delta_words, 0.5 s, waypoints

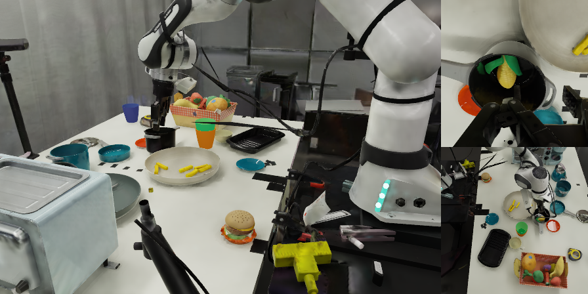R -215 384 1130, -15 99 -2, -16 -4 -99, 57. Camera 503, 0 38 93, 100 0 0

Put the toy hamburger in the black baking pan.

R right 54 up 6 near 81 cw 7 tipright 4 open 5
